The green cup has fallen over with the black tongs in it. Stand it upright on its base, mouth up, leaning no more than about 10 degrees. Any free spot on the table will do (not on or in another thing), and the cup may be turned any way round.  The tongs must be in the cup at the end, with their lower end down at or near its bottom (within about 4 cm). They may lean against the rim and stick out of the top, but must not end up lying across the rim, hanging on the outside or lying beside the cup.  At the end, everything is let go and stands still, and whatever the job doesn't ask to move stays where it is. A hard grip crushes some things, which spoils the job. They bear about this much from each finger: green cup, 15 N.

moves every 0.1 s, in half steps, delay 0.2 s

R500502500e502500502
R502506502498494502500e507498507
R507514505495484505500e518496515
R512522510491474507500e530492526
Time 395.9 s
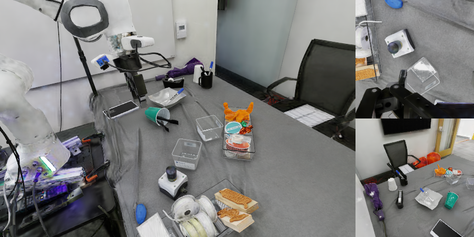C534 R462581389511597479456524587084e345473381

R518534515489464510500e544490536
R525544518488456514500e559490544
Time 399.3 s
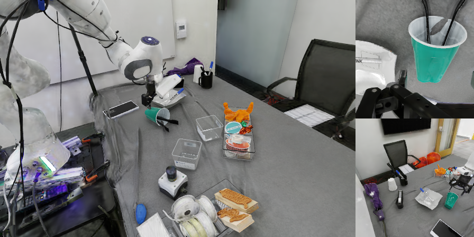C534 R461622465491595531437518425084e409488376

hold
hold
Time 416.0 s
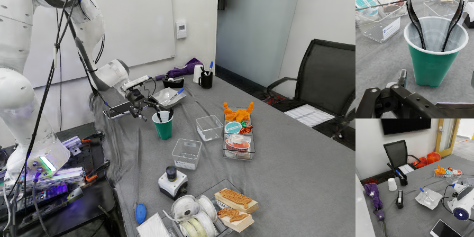C534 R462629444566545439432501427084e396493432

hold
hold
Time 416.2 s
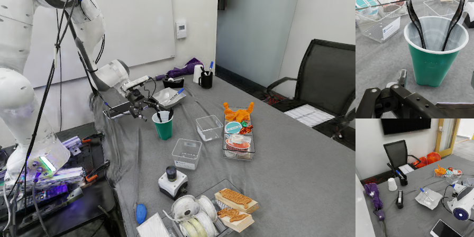C534 R462629444566545439432501427084e396493432

hold
hold
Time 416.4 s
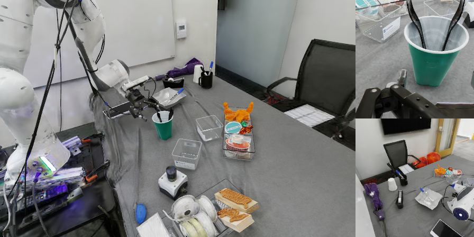C534 R462629444566545439432501427084e396493433

hold
hold
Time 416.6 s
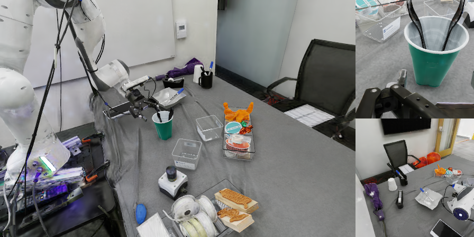C534 R462629444566545439432501427084e396493433

hold
hold
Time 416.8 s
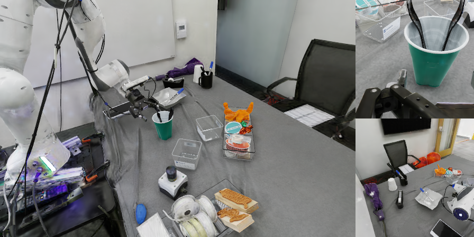C534 R462629444566545439432501427084e396493433

hold
hold
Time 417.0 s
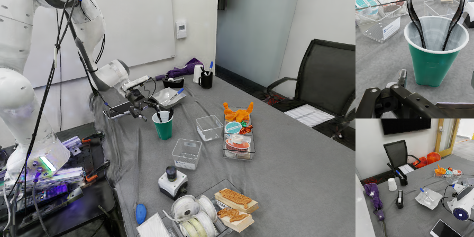C534 R462629444566545439432501427084e396493433

hold
hold
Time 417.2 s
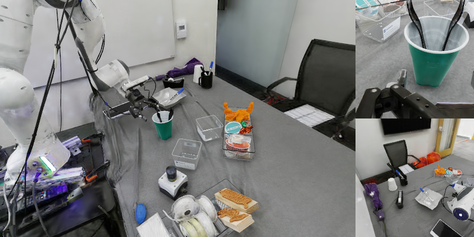C534 R462629444566545439432501427084e396493433

done
